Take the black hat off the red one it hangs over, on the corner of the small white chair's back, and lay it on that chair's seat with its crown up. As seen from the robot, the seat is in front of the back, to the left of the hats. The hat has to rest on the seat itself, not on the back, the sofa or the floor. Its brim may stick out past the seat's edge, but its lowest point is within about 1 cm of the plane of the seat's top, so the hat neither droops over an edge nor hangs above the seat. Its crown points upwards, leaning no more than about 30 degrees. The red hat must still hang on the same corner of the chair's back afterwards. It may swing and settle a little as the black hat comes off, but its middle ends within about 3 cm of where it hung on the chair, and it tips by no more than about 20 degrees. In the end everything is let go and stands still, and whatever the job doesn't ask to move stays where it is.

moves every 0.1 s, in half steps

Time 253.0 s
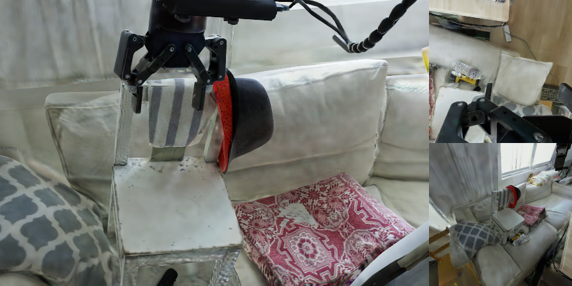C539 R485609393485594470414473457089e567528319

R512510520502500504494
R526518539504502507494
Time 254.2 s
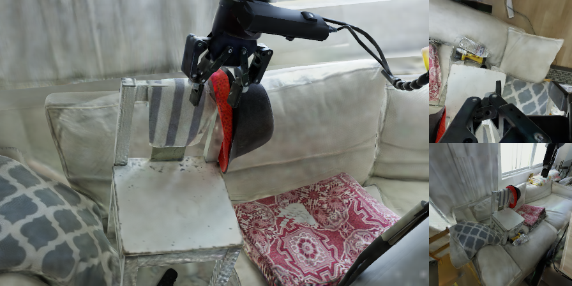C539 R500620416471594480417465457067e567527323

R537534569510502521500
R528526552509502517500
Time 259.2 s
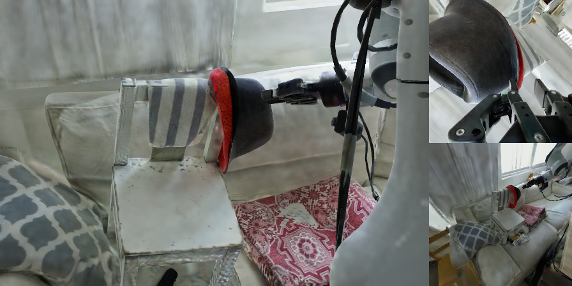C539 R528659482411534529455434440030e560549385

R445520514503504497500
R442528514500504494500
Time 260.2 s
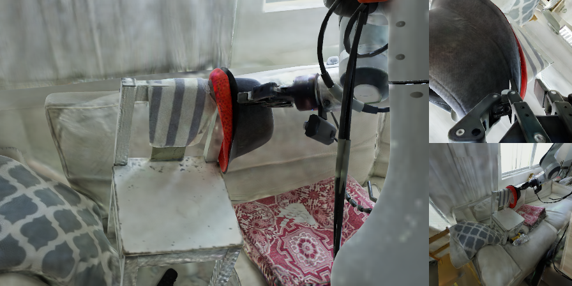C539 R516663485411533530455434439030e556552387

R487514507500502494500
R489514509500502494500
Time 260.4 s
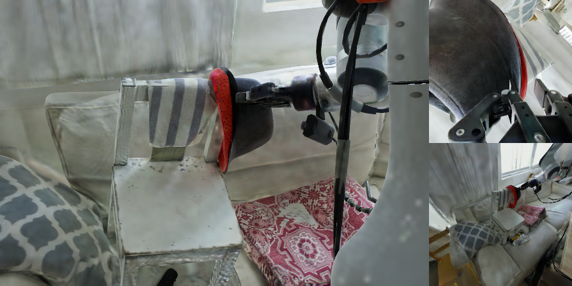C539 R515664485411533531455434439030e556552387

R490514507500502494500
R490514507498502493500
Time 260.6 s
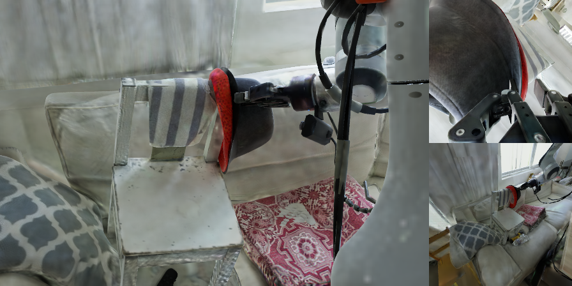C539 R514664485411533531455434439030e555552388

R489514506498502493500
R490512504498502493500
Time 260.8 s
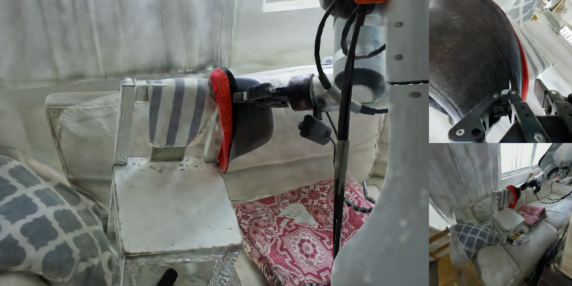C539 R514664486411533531455434439030e555553388

R493512504498502493500
R497510503498502493500
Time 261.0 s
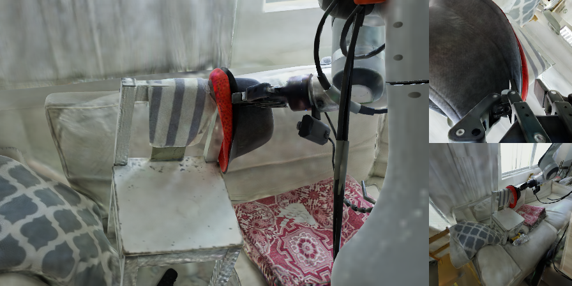C539 R513664486411533530455435439030e555553388

R500510503500502494500
R500510503500502494500
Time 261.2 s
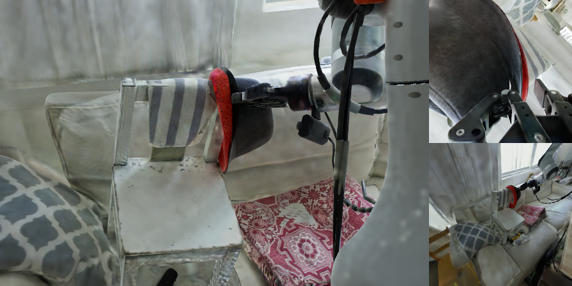C539 R513664486411533530455435439030e555553388

R500510503500502494500
R499508501
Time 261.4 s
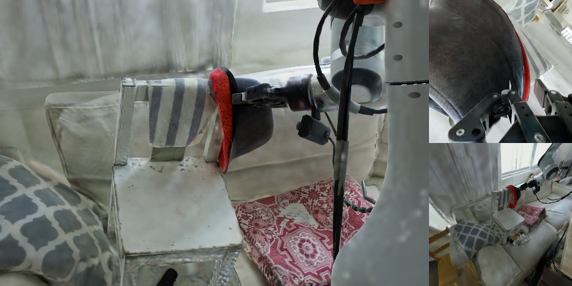C539 R513665486411534531454435440030e555553388

R499506501
hold
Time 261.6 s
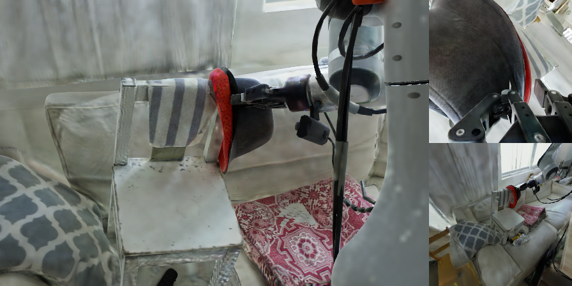C539 R513665486412535531453435440030e554553388

hold
hold
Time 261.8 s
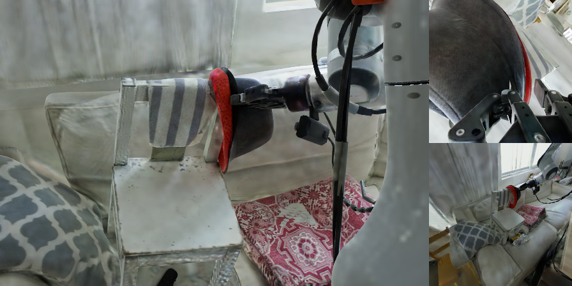C539 R513666486412535531453436440030e554553388

R503500500
R503500500
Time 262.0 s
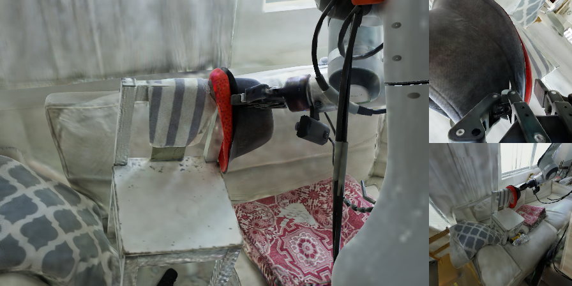C539 R513666486412535531453436440030e554553388

hold
hold
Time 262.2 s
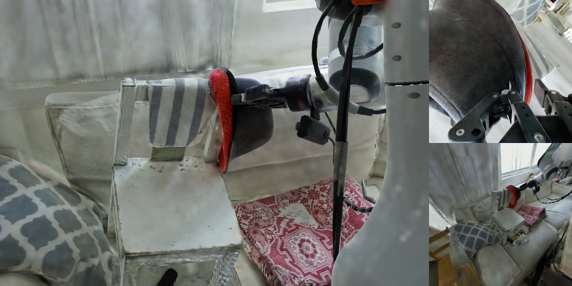C539 R513666486412535531453436440030e554553388

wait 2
R500498497499500501492
R501498499499500501492
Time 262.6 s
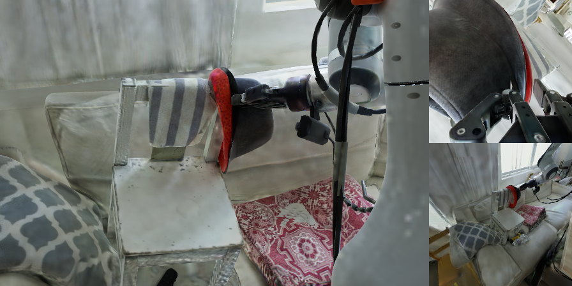C539 R513666486412536531453436440025e554553388

R501498499499500501473
R501498499499500501478
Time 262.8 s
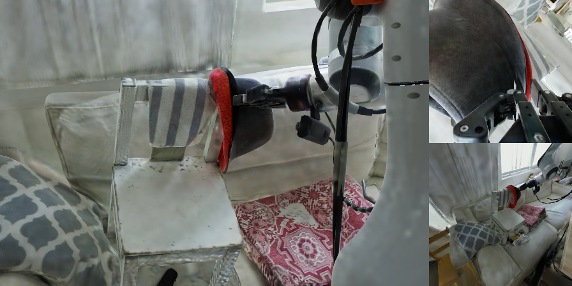C539 R513666486412536531452436440013e554553388

R500498497499500501482
R500498497499500501492
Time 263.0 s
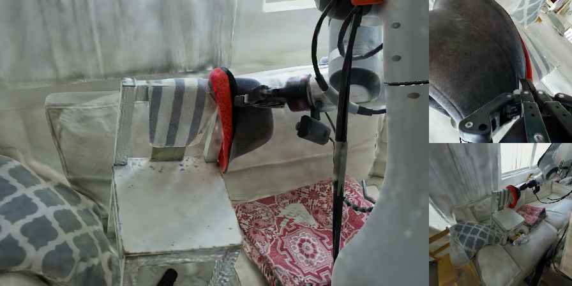C539 R513666486412536531453436440004e554553388

hold
hold
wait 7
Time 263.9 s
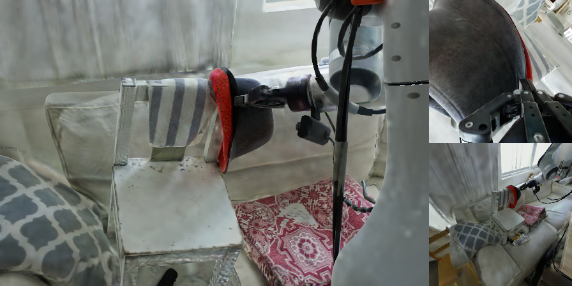C539 R513666486412535531453436440004e554553388

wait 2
R511496500
R523494502
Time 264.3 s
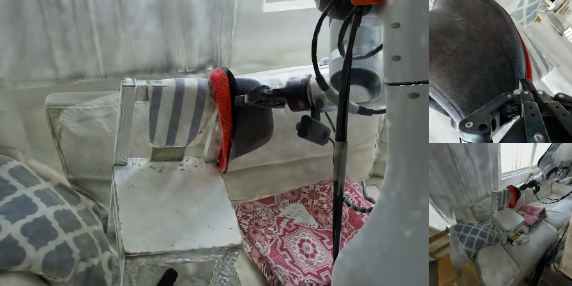C539 R514666486412535531453435440004e554553388

R541492506
R557490510
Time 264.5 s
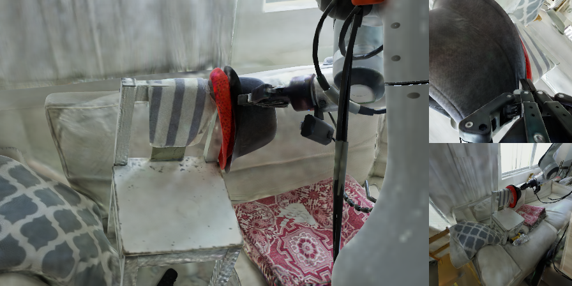C539 R516665487412535532453435441004e555553388

R568490513497500494497
R572490514494500492497
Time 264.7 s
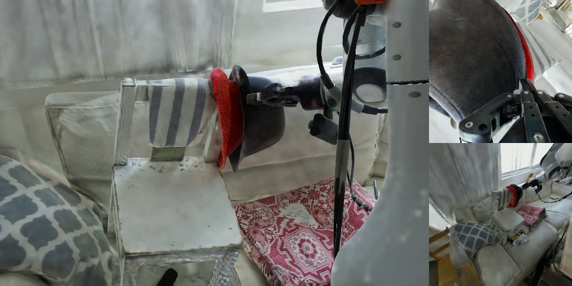C539 R521665487413535533452435442004e556553388

R561492511483502483497
R548492507474504475497
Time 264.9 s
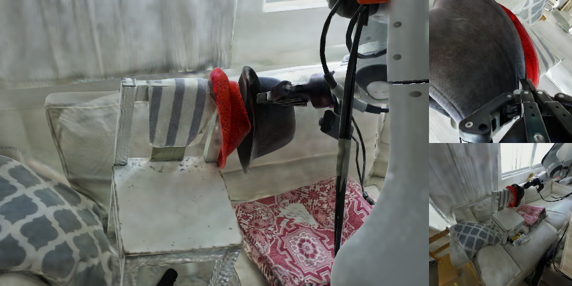C539 R526665488413538533450434444004e557553388

R540496499467506465497
R535498492465508458497
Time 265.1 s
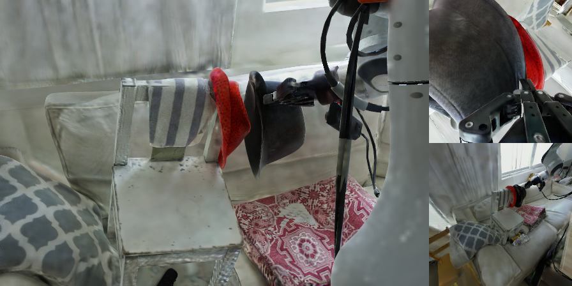C539 R530666487417548530444432453004e557551386

R532502484465508455497
R535506475468508455497
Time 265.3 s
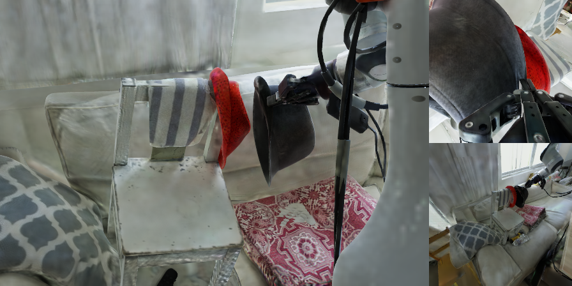C539 R532667486423558526436434460004e555549384

R537514464468508455497
R539520451469508454497
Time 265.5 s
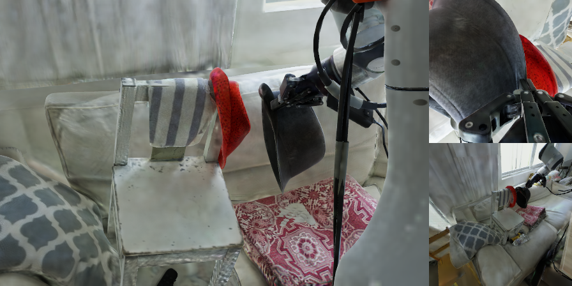C539 R533668485428566523431436465004e553548382

R534526438471508453497
R525526430472506451497
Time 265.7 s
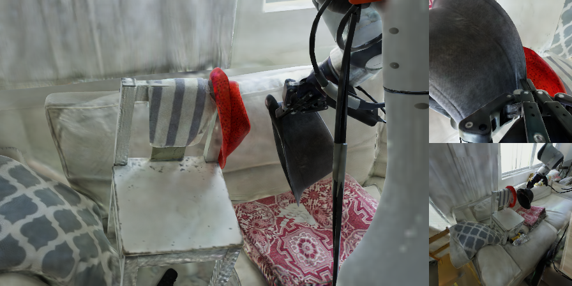C539 R537672480438577516422443474004e551546380

R510528421475504451497
R498530415479502452497
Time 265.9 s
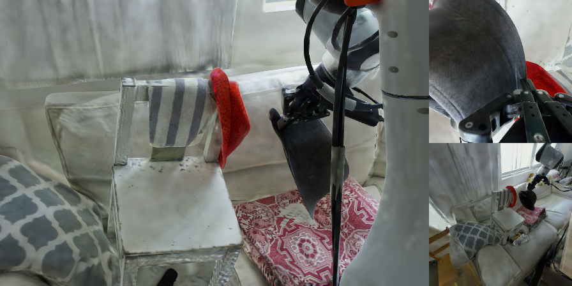C539 R537675474448585510416450479004e548545378

R496518435488500463497
R486516437491498466497
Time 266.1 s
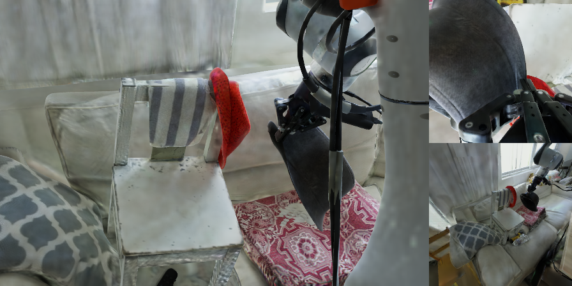C539 R536678469454589506412456481004e546544376

R480516437492498465497
R476516435494498463497
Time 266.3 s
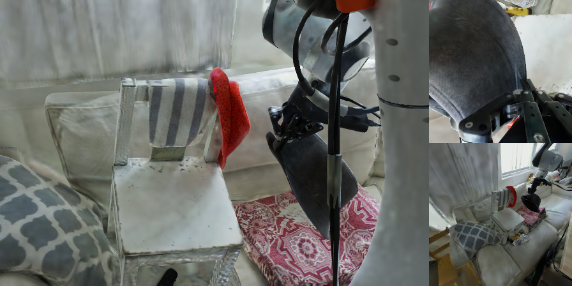C539 R534681463463593502409464482004e543543374

R462514436496496466497
R451514436499494466497
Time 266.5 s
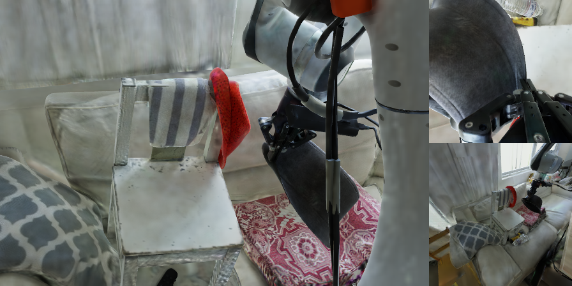C539 R530684458470596498406471483004e540542371

R446514438501494467497
R464502460504494476497
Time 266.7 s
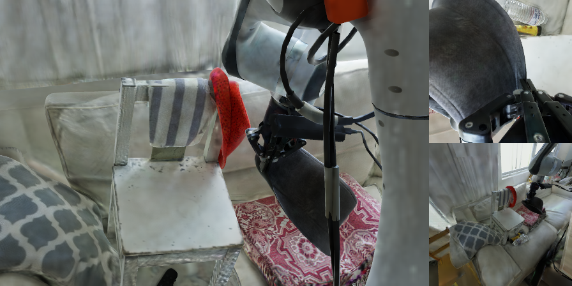C539 R526687452478597496404478482004e537542369

R458500466505494480497
R454500467507494479497
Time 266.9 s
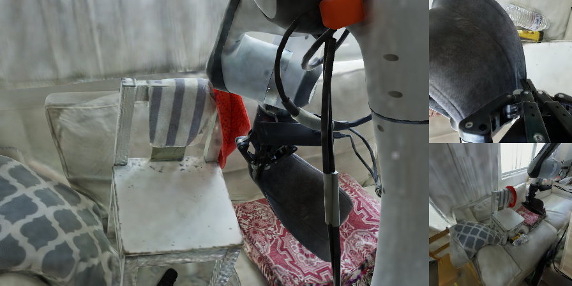C539 R523688450481598496404481482004e535542368

R443504464507492476497
R453498474507492481497
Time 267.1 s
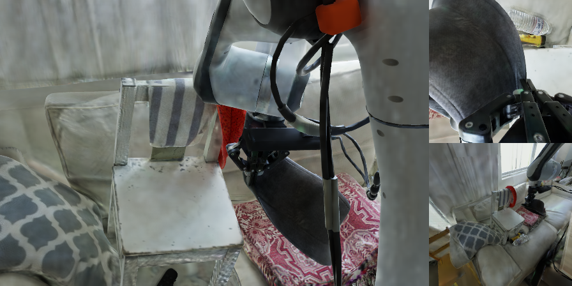C539 R519689445488599495403487480004e532542366

R444500477508492483497
R442504480509492481497
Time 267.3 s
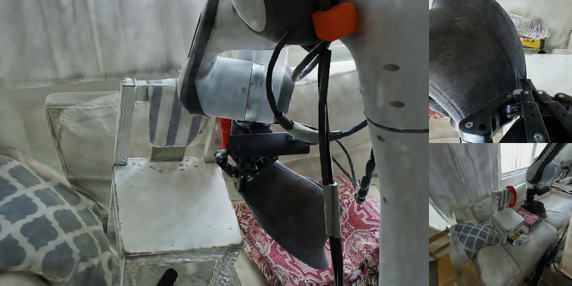C539 R514690442492599494403491479004e530542364

R433508480511492477497
R446506490509492481497
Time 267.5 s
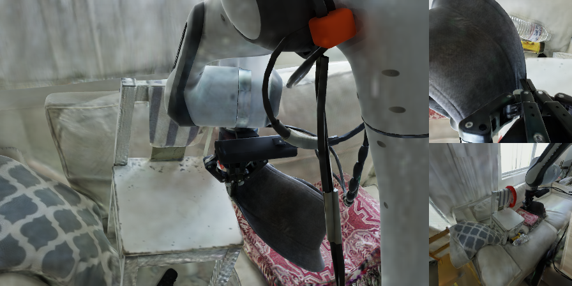C539 R511690440495600495403494478004e528542362

R439510494512490481497
R436512497514490480497
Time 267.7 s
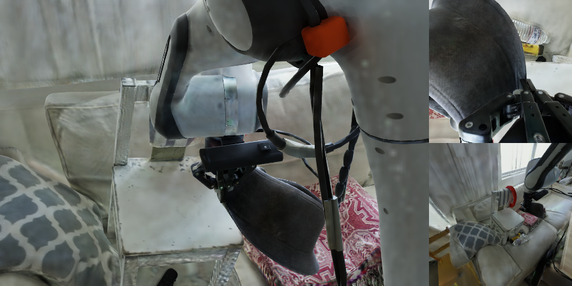C539 R505692436500600495403499477004e524543360

R424512499515490478497
R437508508514490483497
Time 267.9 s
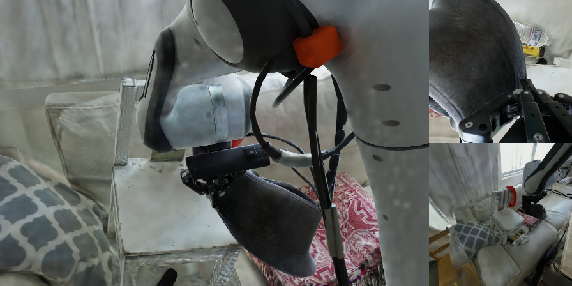C539 R500693434505600497403504475004e521544358

R427510513514490483497
R423510517515490481497
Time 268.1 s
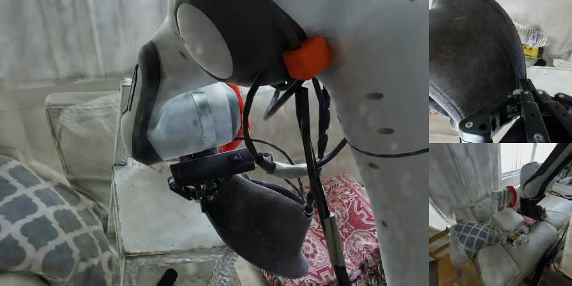C539 R495694433508600499404508474004e517546356

R411510517517488480497
R428508517512490484497
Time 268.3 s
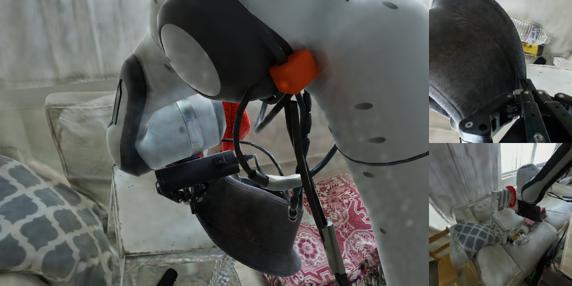C539 R490695432512599502405512473004e514548354

R421508519514488483497
R420508523515488481497
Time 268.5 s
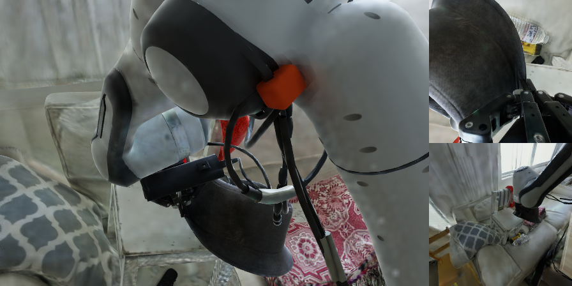C539 R485696432515599504405516472004e510550352

R409508526518488478497
R424506524514490483497
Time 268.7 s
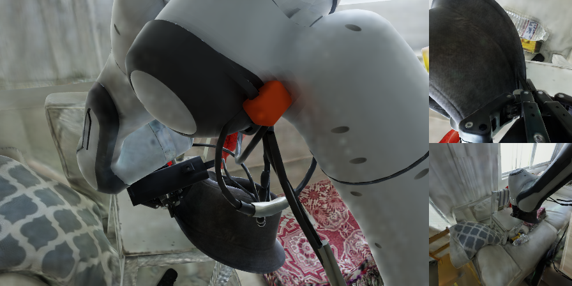C539 R479696432519598507407520471004e506552350

R419508530518488481497
R416510539521486481497
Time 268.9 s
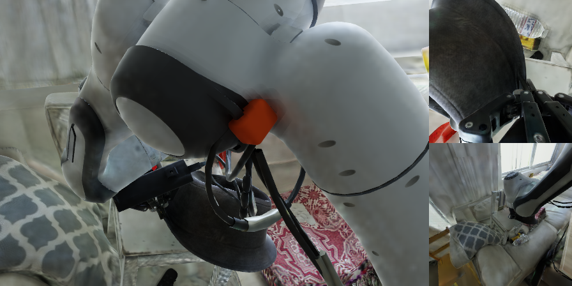C539 R474697432522597511408524470004e503556348

R405510545524484478497
R422508538519488483497
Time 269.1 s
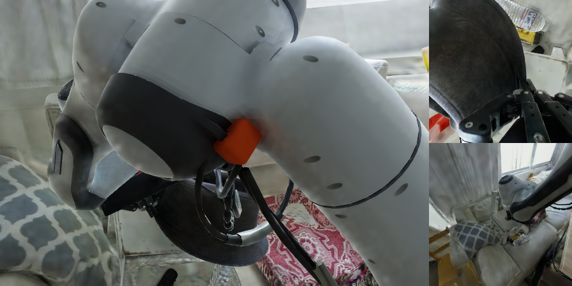C539 R469698434526595515410529469004e499559346

R422512550525486480497
R424516562531484480497
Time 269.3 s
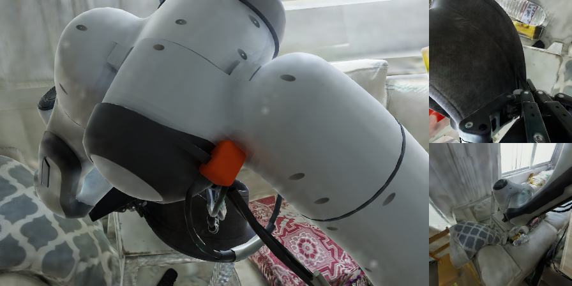C539 R465698435528594519411532468004e496562344

R428514564531484480497
R434522567532482481497
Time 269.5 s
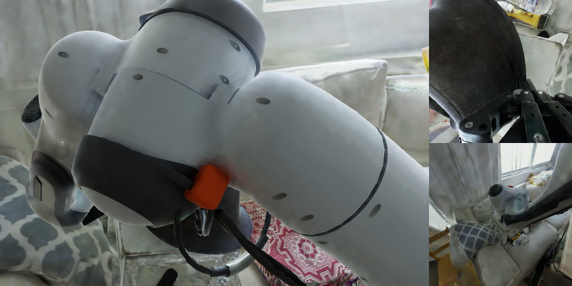C539 R460700439531591527414539469004e492569342

R442526566534482482497
R456520555527484487497
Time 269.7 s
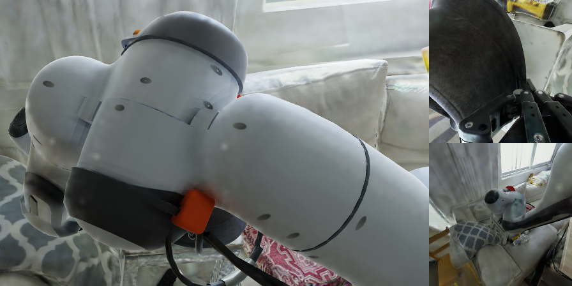C539 R457701443534588534416545469004e489574341

R463528547520488491497
R467530540513490495497
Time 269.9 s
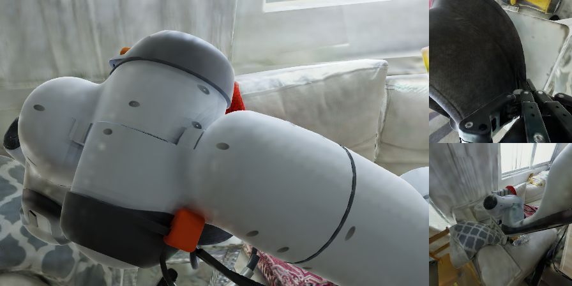C539 R456703445536586537417548470004e487578340

R468530539510490498497
R471524533507490498497
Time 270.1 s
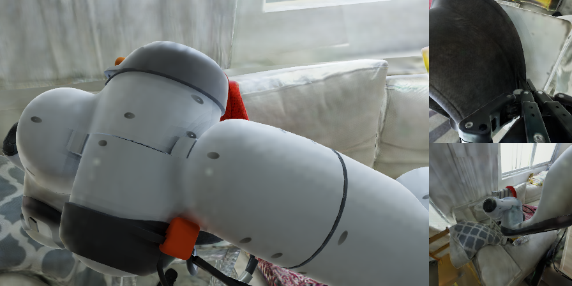C539 R456705446536585539418549470004e486581341

R474524527506492500497
R472524520506492500497
